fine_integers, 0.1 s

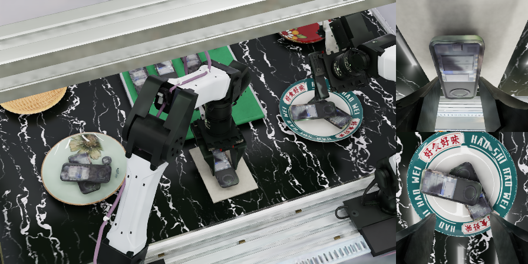R 267 -277 118, 56 0 -83, 1 -100 1, 64. L 209 11 31, -8 1 -100, 0 -100 -1, 47. Camera -522 323 1198, 57 -20 -80, -33 -94 0
26747,-27650,11820,30019,129,9122,6360,20865,1096,3056,-31252,56,1197,4652

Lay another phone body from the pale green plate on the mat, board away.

26740,-27647,11802,30020,124,9113,6418,21593,408,2444,-31365,-223,347,33
